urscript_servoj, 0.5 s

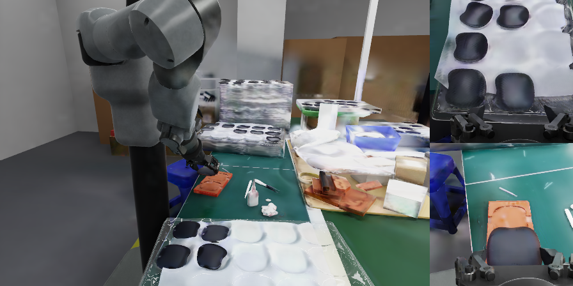R joints 30 46 -118 135 65 -6 23, 207 26 83, 12 66 -74, 98 -18 0, 76. L joints 151 -62 -101 -99 -37 14 54, 36 627 152, 53 -5 -85, -9 -100 0, 89. Camera 388 -819 473, -17 94 -31, 98 18 0
servoj([0.5149, 0.8069, -2.0664, 2.3521, 1.1326, -0.1036, 0.4066]) # right
rq_move(39) # right
servoj([2.6295, -1.0839, -1.7611, -1.7283, -0.6509, 0.2370, 0.9452]) # left
rq_move(3) # left

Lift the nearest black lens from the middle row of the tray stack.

servoj([0.4490, 0.8607, -2.0407, 2.3020, 1.1354, -0.0878, 0.4381]) # right
rq_move(70) # right
servoj([2.5830, -1.0394, -1.7000, -1.7246, -0.6282, 0.2451, 0.8945]) # left
rq_move(0) # left
